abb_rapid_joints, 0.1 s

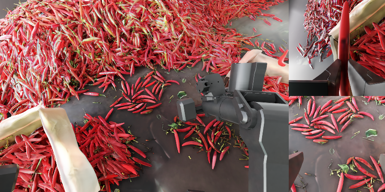R joints -32 80 109 -80 -17 -16, 287 -262 365, 67 -8 -74, -16 -99 -4, 86. L joints 31 92 117 -58 -1 57, 363 362 404, 71 45 -55, -10 -70 -70, 7. Camera 149 1 753, 50 -26 -83, -46 -89 0
T_ROB_R: MoveAbsJ [-32.4,79.9,109.0,-79.5,-16.9,-15.9], vmax, fine, tool0;
T_ROB_R: g_MoveTo 86.0;
T_ROB_L: MoveAbsJ [31.0,91.5,116.8,-58.4,-1.1,56.5], vmax, fine, tool0;
T_ROB_L: g_MoveTo 7.3;

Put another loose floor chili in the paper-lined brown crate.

T_ROB_L: MoveAbsJ [34.9,103.3,111.8,-65.7,2.4,64.6], vmax, fine, tool0;
T_ROB_L: g_MoveTo 6.8;
